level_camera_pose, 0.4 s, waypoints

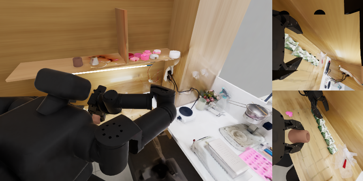R -260 648 589, -27 92 29, 95 30 -9, 55. L -426 681 773, 53 59 61, 77 -3 -64, 108. Camera 799, 0 58 82, 100 0 0
R435662397473592529595530491055 L393670443553559561577497436108

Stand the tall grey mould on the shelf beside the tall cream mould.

R460637414463572559593534517015
